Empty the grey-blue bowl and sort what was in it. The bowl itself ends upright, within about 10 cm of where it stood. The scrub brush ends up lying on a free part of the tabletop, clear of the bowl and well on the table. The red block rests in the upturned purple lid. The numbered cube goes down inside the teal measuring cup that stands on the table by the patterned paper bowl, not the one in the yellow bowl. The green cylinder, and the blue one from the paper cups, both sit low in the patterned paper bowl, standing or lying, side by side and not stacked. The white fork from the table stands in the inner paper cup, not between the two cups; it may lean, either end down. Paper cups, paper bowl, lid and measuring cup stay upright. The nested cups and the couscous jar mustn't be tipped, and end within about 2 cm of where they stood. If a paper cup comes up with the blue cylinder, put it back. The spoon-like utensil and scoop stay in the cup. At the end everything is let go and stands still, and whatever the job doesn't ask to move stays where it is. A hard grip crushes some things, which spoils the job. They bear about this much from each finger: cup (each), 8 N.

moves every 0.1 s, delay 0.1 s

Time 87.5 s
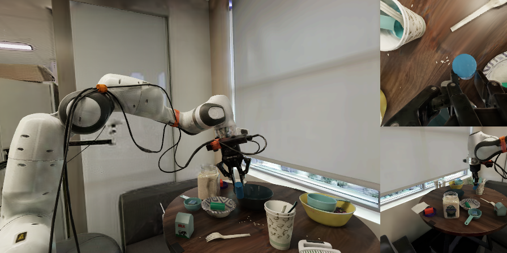C503 R547566424518596480411524538028e432493377

R476511521489483498490
R476511520489483498490
R477511520488483498490
R477511520488483499490
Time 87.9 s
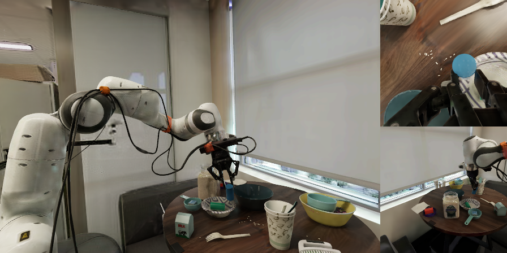C503 R540571432521594473406526520028e430493379

R478510519489485499490
R484507512491489499490
R488506509492491499490
R491505507492492499490
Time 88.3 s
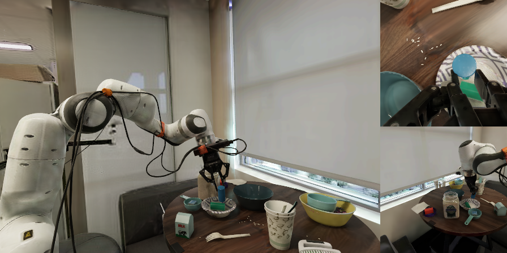C503 R533575439524592468404526504028e429493381

R492505506492493499490
R493504506493494499490
R495503505494495499490
R497502504495496499490
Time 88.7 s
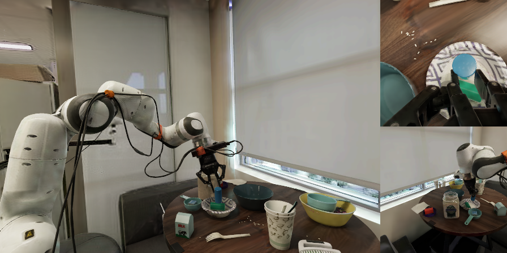C503 R530577441524591466403525496028e429493382

R498502502495496498490
R499503502495497498490
R498504503495497498490
R499503502496497498490
